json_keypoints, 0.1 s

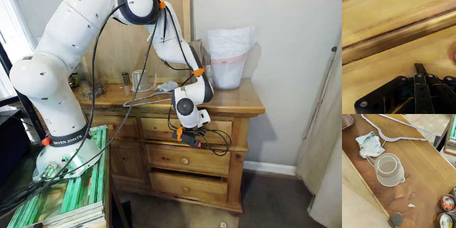R 540 132 -185, 35 51 -79, -64 74 20, 0. Camera 202 -590 352, 24 86 -45, 94 -32 -9
{"arm": {"points": [497.7, 70.8, -90.8, 546.0, 124.6, -187.1, 533.3, 139.5, -183.1]}}

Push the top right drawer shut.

{"arm": {"points": [498.1, 77.4, -111.5, 545.0, 130.8, -208.7, 532.2, 146.1, -204.4]}}
